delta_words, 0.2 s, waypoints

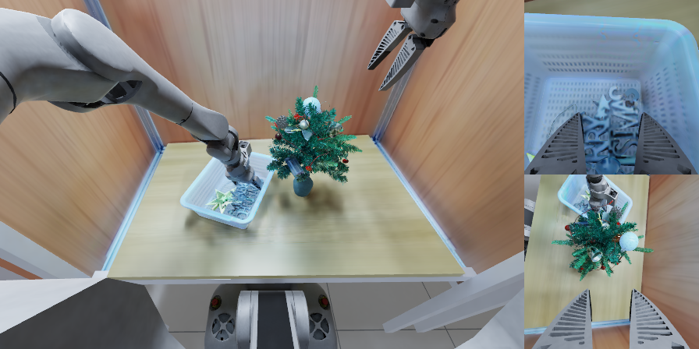R 292 199 549, -14 94 30, -15 -32 93, 67. L -61 656 592, 15 93 35, 95 -3 -31, 99. Base. Head 0 45. Camera 679, -1 71 71, 100 1 0

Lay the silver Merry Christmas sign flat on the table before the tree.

R right 1 near 1 tipaway 1 open 1 L left 11 up 31 near 1 tipaway 6 cw 1 tipright 10 close 18 B499501500 E500498
